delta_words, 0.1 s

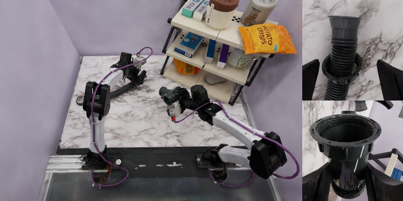R 129 764 473, -68 50 53, -32 -86 40, 48. L -93 870 667, 47 74 49, 74 -2 -67, 85. Camera 940, 0 87 50, 100 0 0

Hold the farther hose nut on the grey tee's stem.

R right 7 up 7 near 13 tipnear 1 ccw 4 tipleft 2 close 44 L left 14 up 7 near 2 tipaway 6 ccw 4 tipright 4 open 1
